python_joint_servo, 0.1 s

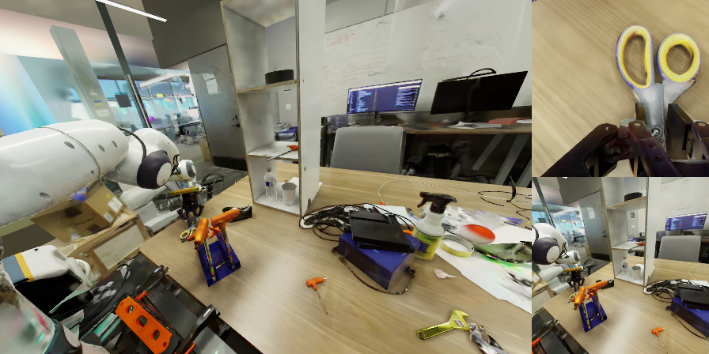R joints 29 81 25 -48 -28 86 4, 448 371 20, -43 -46 -77, -73 68 0, 21. Camera 146 -367 552, 72 55 -42, 56 -82 -10
arm.servo_j([0.506, 1.416, 0.429, -0.844, -0.483, 1.498, 0.064])
arm.gripper.move(0.021)

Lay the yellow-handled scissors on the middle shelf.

arm.servo_j([0.469, 1.344, 0.441, -0.940, -0.466, 1.525, 0.119])
arm.gripper.move(0.000)
